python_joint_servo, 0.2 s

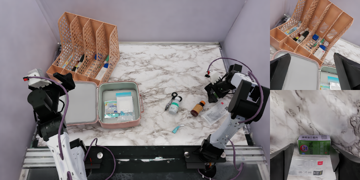R joints -24 108 67 -40 -18 -60, 328 -421 21, 27 22 -94, 61 -79 -1, 70. L joints 25 34 39 -8 19 -23, 267 361 310, 99 12 -6, 13 -91 40, 89. Camera -172 50 968, 50 -1 -87, -1 -100 1
right.servo_j([-0.415, 1.879, 1.174, -0.693, -0.309, -1.049])
right.gripper.move(0.070)
left.servo_j([0.437, 0.587, 0.687, -0.146, 0.331, -0.397])
left.gripper.move(0.089)

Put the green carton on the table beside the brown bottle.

right.servo_j([-0.407, 1.811, 1.241, -0.816, -0.292, -0.999])
